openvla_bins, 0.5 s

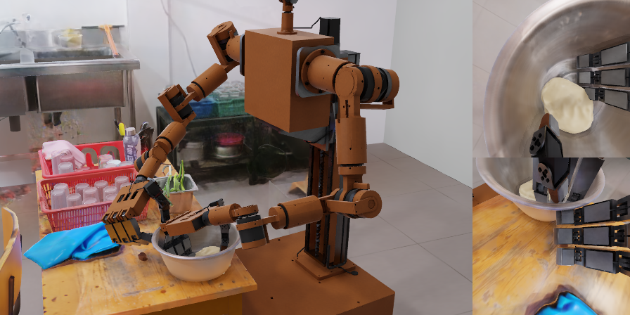R -240 245 1727, 63 64 43, 72 -70 -2, 13, tips -142 -57 124, -115 -78 120, -89 -101 115, -69 -127 103. L -75 295 1686, 51 86 9, -86 51 1, 74, tips -134 53 134, -176 144 122, -140 162 123, -112 185 114. Base. Camera 913, 0 -94 -34

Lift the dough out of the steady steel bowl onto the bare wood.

128 128 128 128 128 128 26 127 127 127 123 125 126 128 128 128 128 128 128 137 108 131 172 87 77 153 128 128 128 127 129 127 128 128 127 128 128 127 128 128 127
